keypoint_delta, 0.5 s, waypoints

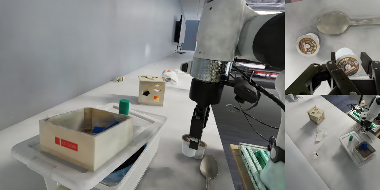R 162 246 425, -1 100 1, -42 1 -91, 48. Camera 341, 2 29 96, 100 -7 0

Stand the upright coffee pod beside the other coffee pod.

R495533494484500461518499532
